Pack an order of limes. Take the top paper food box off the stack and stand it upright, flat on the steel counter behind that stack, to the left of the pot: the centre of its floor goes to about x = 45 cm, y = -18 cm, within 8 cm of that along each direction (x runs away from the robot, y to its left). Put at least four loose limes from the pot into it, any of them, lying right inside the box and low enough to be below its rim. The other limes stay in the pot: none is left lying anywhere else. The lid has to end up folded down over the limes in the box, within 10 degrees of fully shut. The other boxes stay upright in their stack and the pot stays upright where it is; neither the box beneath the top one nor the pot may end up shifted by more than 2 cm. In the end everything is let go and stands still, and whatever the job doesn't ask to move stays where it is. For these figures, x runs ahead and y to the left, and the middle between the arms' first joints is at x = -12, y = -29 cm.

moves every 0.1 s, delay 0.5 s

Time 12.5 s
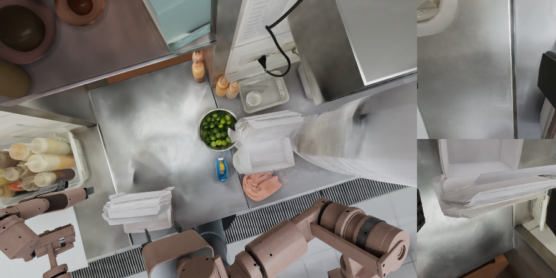C588 R466665189454588510411456487082e563608215 L380708208499600499598501518081e360677170

R500500498
R501500498
R500500497
R500501497
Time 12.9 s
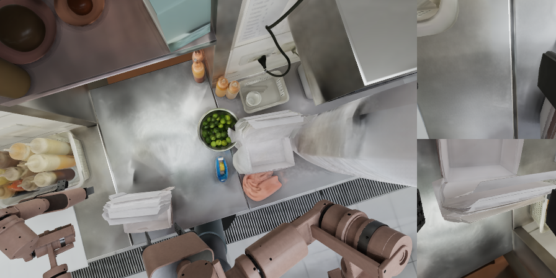C588 R466665187454588509411456486082e563606214 L380708208499600499598501518081e360677170

R500501498
R500500498
R500500498e502493497
R500500497e502492497
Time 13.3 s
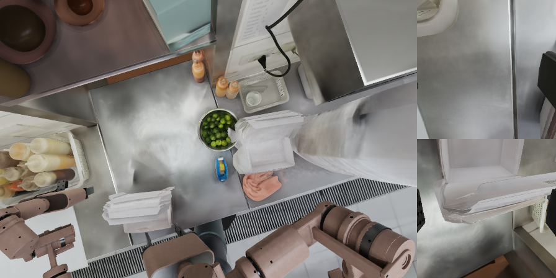C588 R467665187454588510411456486082e563605214 L380708208499600499598501518081e360677170

R501500498
R501500498
R500501499
hold
